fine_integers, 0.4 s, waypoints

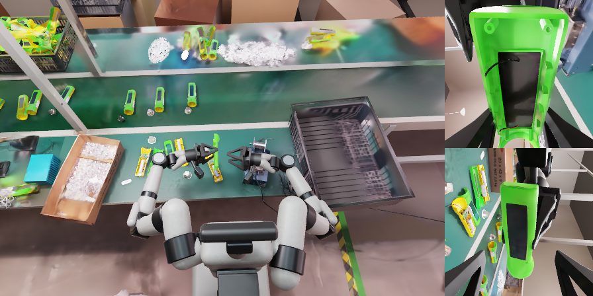R 410 -2 232, 17 98 -12, 1 12 99, 67. L 444 65 223, 22 -96 -15, -1 15 -99, 41. Camera -135 36 1303, 48 0 -87, -2 -100 -1
40958,-224,23192,1889,22513,20017,6725,44362,6545,22311,-2290,22525,-19383,4111

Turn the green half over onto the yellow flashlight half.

41038,275,23640,1917,21877,20667,6716,44324,6232,23202,-2250,21857,-20219,0
